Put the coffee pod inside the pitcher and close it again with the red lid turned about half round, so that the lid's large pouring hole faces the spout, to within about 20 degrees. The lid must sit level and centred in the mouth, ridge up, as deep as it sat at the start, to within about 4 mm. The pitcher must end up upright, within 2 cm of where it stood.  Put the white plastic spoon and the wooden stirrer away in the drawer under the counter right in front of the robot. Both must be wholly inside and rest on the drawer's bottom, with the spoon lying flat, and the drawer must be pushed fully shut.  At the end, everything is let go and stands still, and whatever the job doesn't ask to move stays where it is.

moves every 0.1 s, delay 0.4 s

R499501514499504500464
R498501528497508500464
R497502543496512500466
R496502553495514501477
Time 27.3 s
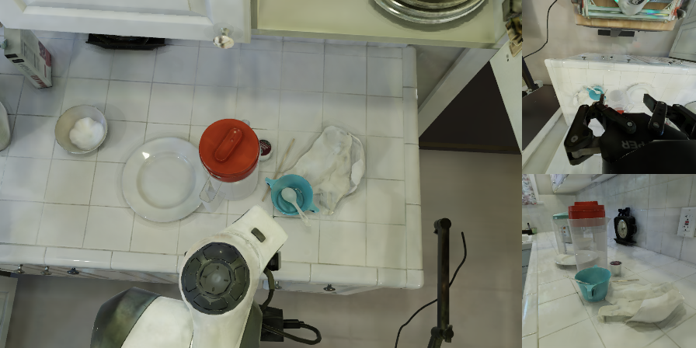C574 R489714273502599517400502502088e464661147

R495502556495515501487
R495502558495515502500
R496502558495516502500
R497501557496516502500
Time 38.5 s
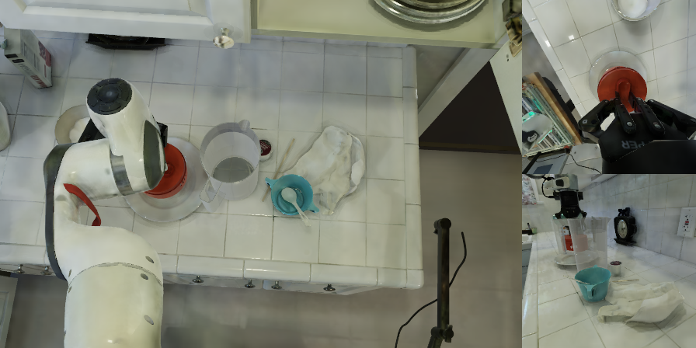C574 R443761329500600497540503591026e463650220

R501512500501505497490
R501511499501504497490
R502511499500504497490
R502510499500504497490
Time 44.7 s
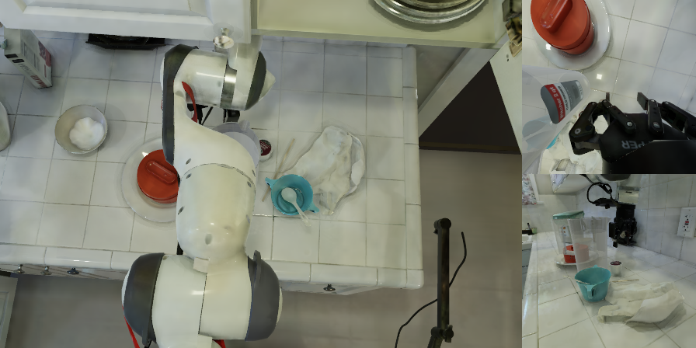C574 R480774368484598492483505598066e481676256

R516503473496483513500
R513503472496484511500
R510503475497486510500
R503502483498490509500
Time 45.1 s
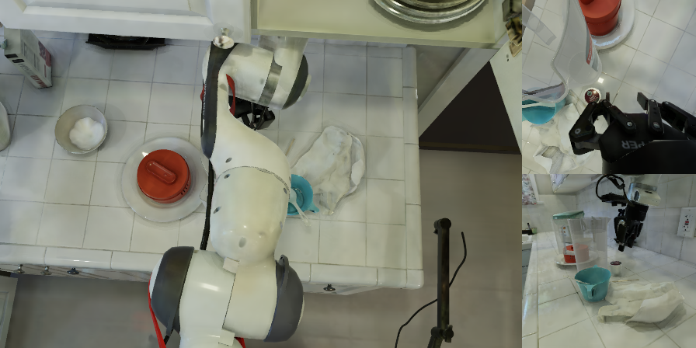C574 R495774362474595485462504592066e489680257

R500502485498492508500
R498502486498493507500
R498502487498493507500
R498502487498494507500
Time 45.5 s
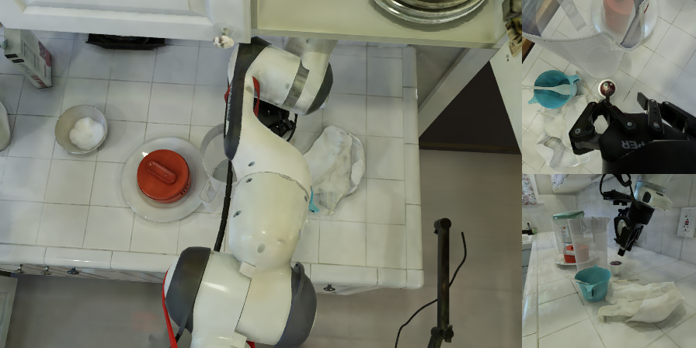C574 R501774355470593479452504587066e493681256

R498502488498495506500
R498502489498495506500
R497502489498495506500
R497503489498495506500
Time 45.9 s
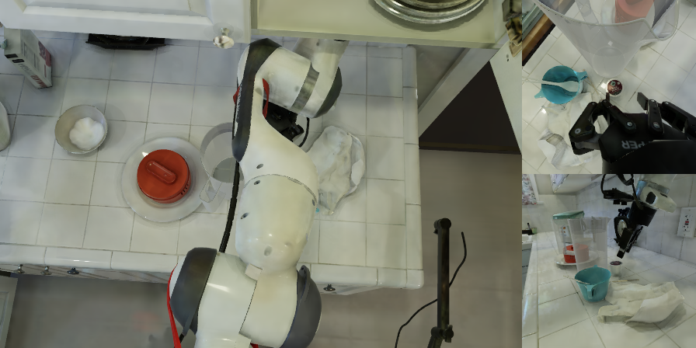C574 R504774351468592476447503585066e495681255

R495503491499496506500
R494503494499496505500
R492502495499497505500
R491502496499497504500
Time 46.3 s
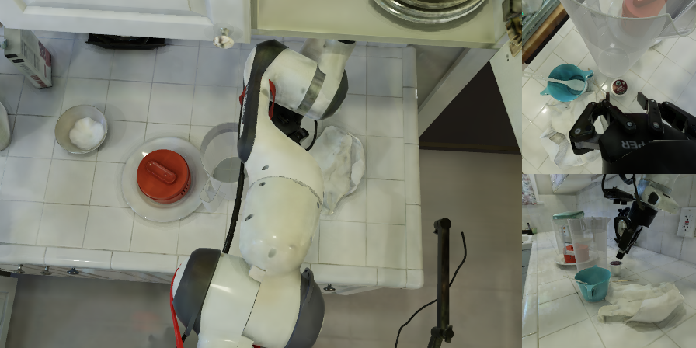C574 R505774349467591475445503583066e496681255

R491502496499498504500
R491502496499498504500
R493502497499498504500
R495502498
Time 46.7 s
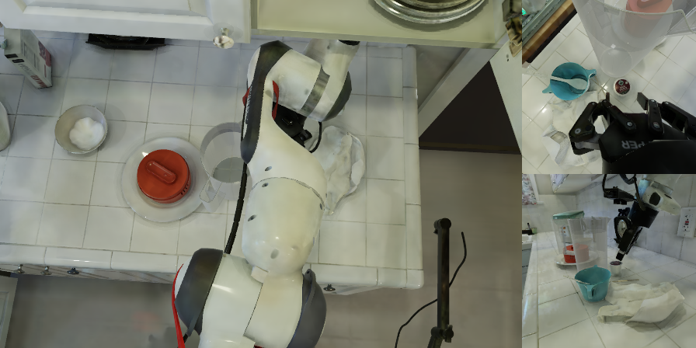C574 R506774348467591474443503582066e496681254

R498501499
hold
hold
hold
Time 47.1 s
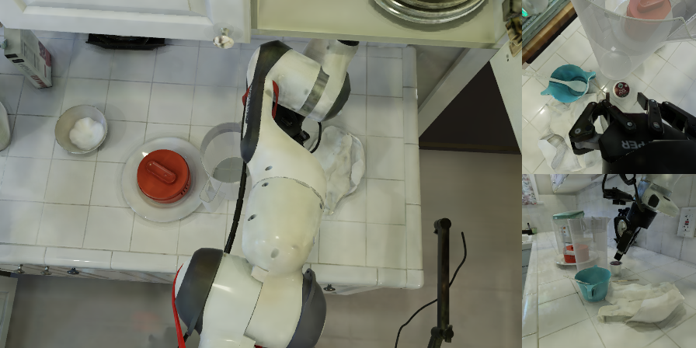C574 R504774347464589473442501581066e496681255

hold
hold
hold
hold
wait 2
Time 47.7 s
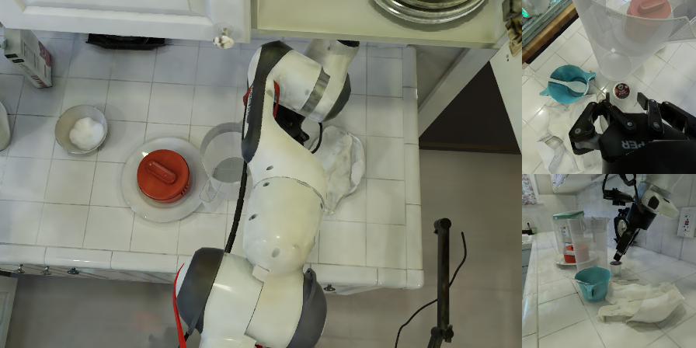C574 R504774347464589473441501581066e496682255

R497504500
R495508499
R493512498
R493514497
R494515497
R494514498
R495513498
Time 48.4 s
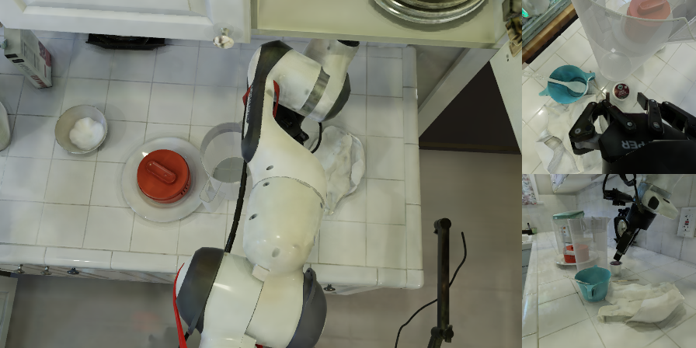C574 R504775347463589472441501581066e496682255

R495513498
R495513498
R496511498
R497508499
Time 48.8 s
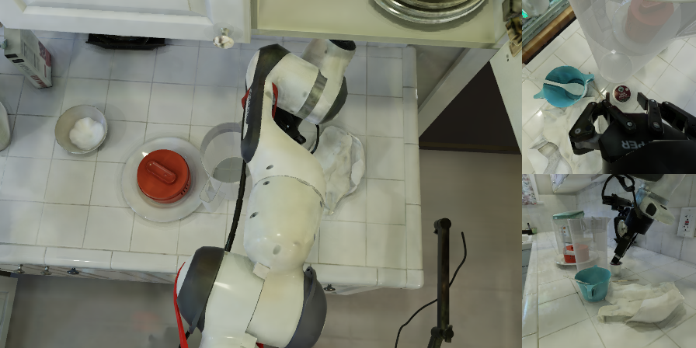C574 R502778346463588471441501581066e497682255

R497505499
R498503500502501498500
R498503500502501498500
R499503500502501498500
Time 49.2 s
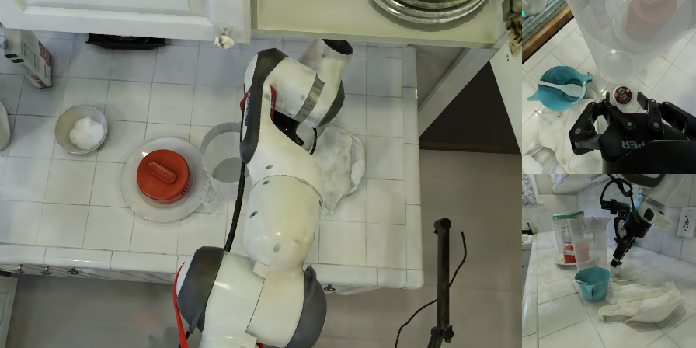C574 R501780345462588471441501581066e497682255

R499502498
R499499497
R500497497
R501496497
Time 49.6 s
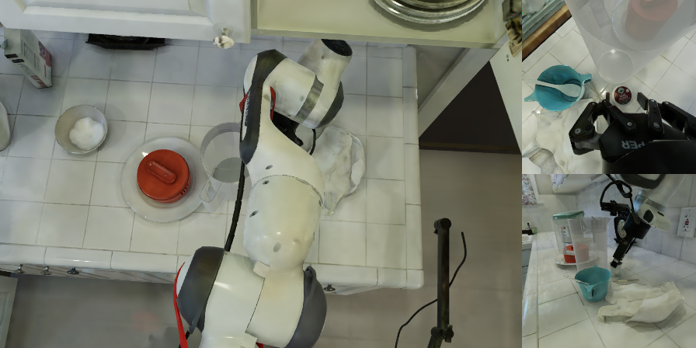C574 R501782346462588472442501581066e496682255

R501497498
hold
hold
R500502501
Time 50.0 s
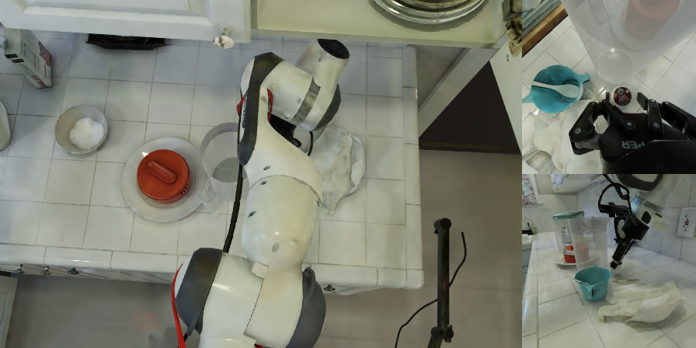C574 R500782345463589473442500581066e496681255

R500502501
R500502502
R500501502
R500501502
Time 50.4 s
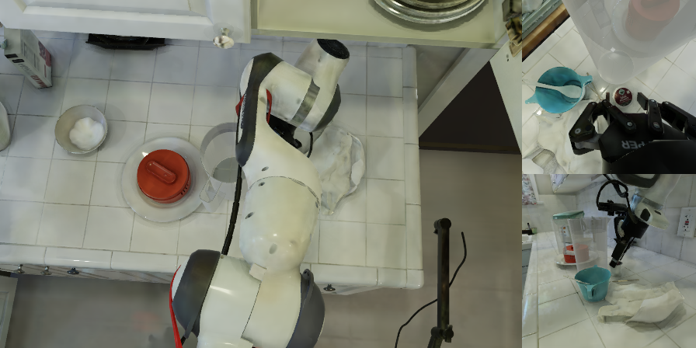C574 R501781345464589473442501581066e495680254

R500501502500500500460
R500501502500500500460
R500501502500500500460
R501501502500500500460
R501501502500500500460
R501501502500500500460
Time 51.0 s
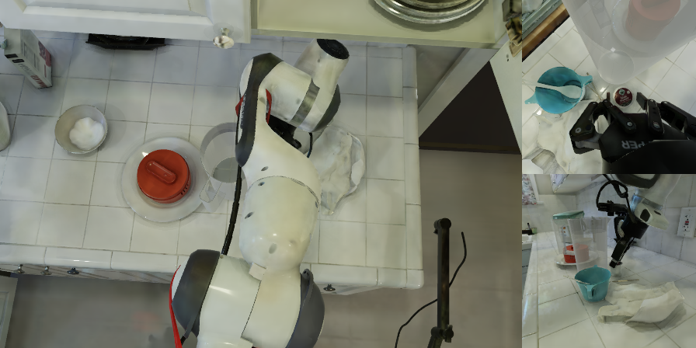C574 R500781345464589473442501581053e495680254

R501501502500500500460
R501501502
R501501501
hold
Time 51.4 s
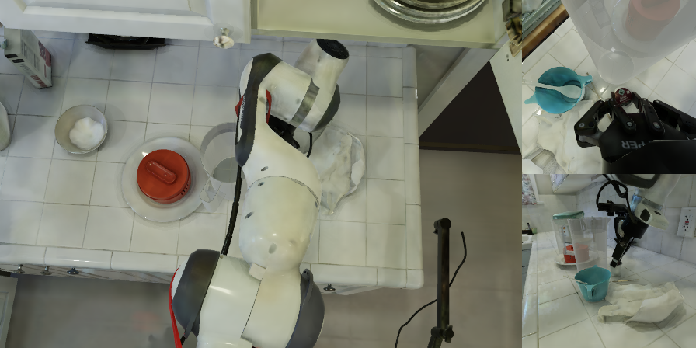C574 R500781345464589473442501581044e495680254

hold
R503492502
R505483502501499500490
R509478498505497502490
R511475492508495503490
R514473480513492505490
R516471472518489507490
R515469461521486508490
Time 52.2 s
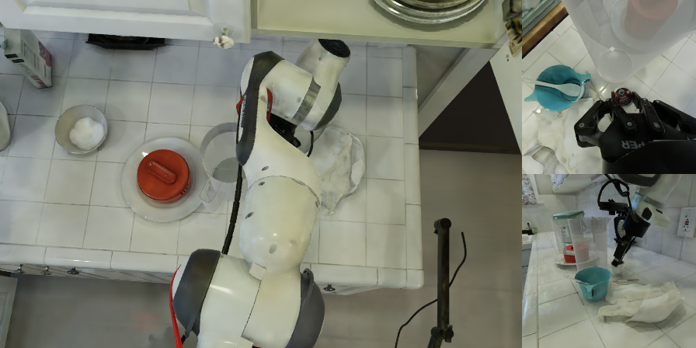C574 R502780347464590475442499581044e496679253

R512467453522485508490
R508463446520482506490
R504460441519479503490
R499456440515476500490
